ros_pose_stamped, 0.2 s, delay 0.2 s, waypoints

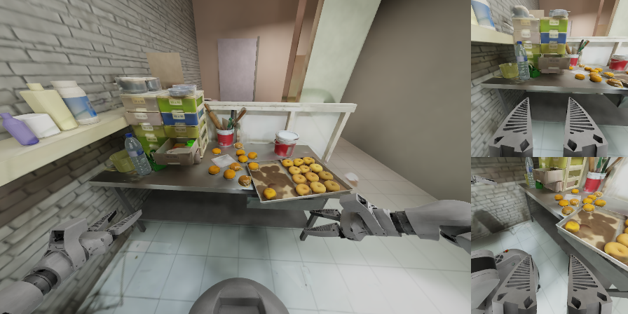R 364 -283 122, 43 56 -71, 80 -60 0, 93. L 372 473 148, 94 2 -35, 3 -100 0, 94. Base. Head 0 33. Camera 46 25 636, 84 1 -54, 1 -100 1
right_pose: {position: {x: 0.3643, y: -0.2825, z: 0.1224}, orientation: {x: -0.827, y: -0.412, z: -0.343, w: 0.169}}
right_gripper: {position: 0.0926}
left_pose: {position: {x: 0.3721, y: 0.4734, z: 0.1484}, orientation: {x: -0.820, y: -0.012, z: -0.572, w: 0.006}}
left_gripper: {position: 0.0937}
base: {forward: 0.0000, left: 0.0000, turn_left: 0.000}
head: {pan: 0.000, tilt: 0.574}

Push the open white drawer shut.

right_pose: {position: {x: 0.3641, y: -0.2825, z: 0.1222}, orientation: {x: -0.830, y: -0.408, z: -0.343, w: 0.167}}
right_gripper: {position: 0.0932}
left_pose: {position: {x: 0.3720, y: 0.4742, z: 0.1482}, orientation: {x: -0.821, y: -0.015, z: -0.571, w: 0.010}}
left_gripper: {position: 0.0950}
base: {forward: 0.0198, left: -0.0014, turn_left: 0.000}
